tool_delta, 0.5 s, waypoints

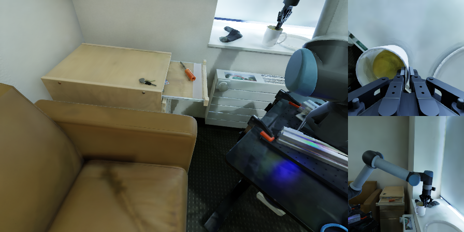R 639 319 1072, -6 100 -6, 78 8 63, 6. Camera 469, 4 72 69, 100 -6 0

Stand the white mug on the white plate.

R501499464499501500494
